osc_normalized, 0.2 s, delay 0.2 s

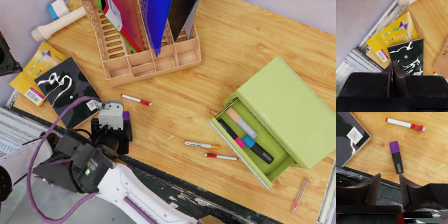R 124 163 75, 51 23 -83, 33 -94 -6, 50. L 191 492 153, 31 30 -90, 70 -71 0, 0. Camera 155 1 749, 15 6 -99, 40 -92 0

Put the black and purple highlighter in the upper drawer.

[0.054, -0.062, -0.118, -0.081, 0.027, -0.001, -0.12, 0.000, 0.000, 0.000, 0.000, 0.000, 0.000, 1.00]
